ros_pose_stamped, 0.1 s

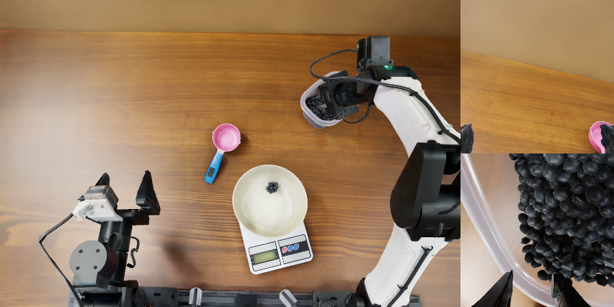R 490 -184 89, 32 38 -87, -81 -36 -46, 24. L 245 248 188, 100 -1 -10, 1 -97 23, 88. Camera 71 33 827, 34 1 -94, 2 -100 0
right_pose: {position: {x: 0.4897, y: -0.1838, z: 0.0894}, orientation: {x: -0.824, y: 0.504, z: -0.040, w: 0.255}}
right_gripper: {position: 0.0244}
left_pose: {position: {x: 0.2452, y: 0.2484, z: 0.1883}, orientation: {x: 0.736, y: 0.083, z: 0.667, w: 0.084}}
left_gripper: {position: 0.0884}

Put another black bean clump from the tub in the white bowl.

right_pose: {position: {x: 0.4902, y: -0.1849, z: 0.0603}, orientation: {x: -0.825, y: 0.510, z: -0.025, w: 0.241}}
right_gripper: {position: 0.0253}
left_pose: {position: {x: 0.2452, y: 0.2484, z: 0.1884}, orientation: {x: 0.735, y: 0.083, z: 0.667, w: 0.084}}
